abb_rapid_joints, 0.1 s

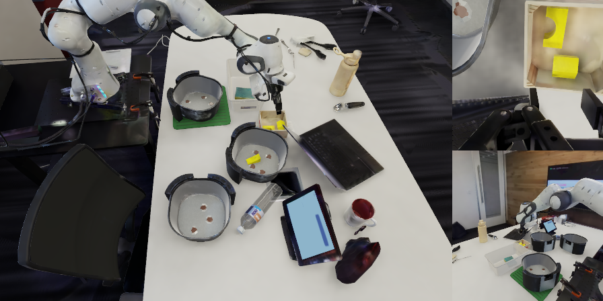R joints -6 66 -11 -65 4 144 -9, 792 -209 163, 20 -18 -96, 9 98 -16, 47. Camera 443 -1034 1120, 7 55 -83, 99 -13 0
MoveAbsJ [-6.0,66.0,-11.3,-64.9,3.8,144.2,-8.7], vmax, fine, tool0;
g_MoveTo 46.5;

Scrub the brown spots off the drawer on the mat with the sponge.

MoveAbsJ [-1.4,55.8,-11.2,-79.9,4.0,144.1,-5.5], vmax, fine, tool0;
g_MoveTo 56.3;
